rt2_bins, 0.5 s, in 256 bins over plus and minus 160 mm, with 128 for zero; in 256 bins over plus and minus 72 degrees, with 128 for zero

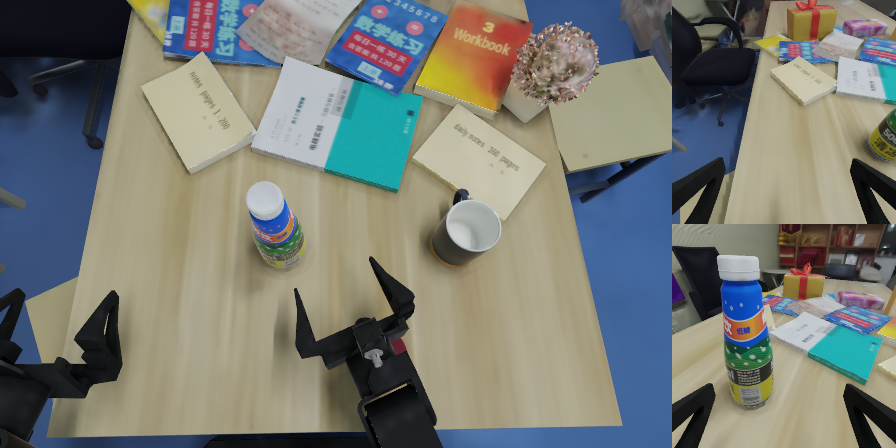R 466 -73 128, 92 38 -10, 38 -92 2, 99. L 436 224 186, 91 -2 -41, -3 -100 -1, 99. Camera 370 -63 621, 33 -2 -94, -1 -100 2

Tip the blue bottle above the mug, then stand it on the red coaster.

0 132 160 112 129 126 133 4 128 128 128 128 128 128 2
